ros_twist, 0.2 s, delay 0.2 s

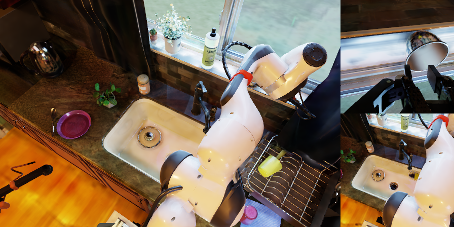R 831 -32 384, 49 24 -84, -7 97 23, 30. Camera 78 -28 1074, 46 29 -84, 54 -84 0

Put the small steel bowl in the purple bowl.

twist: {linear: {x: -0.003, y: 0.003, z: 0.005}, angular: {x: 0.02, y: 0.00, z: 0.00}}
gripper: {position: 0.030}
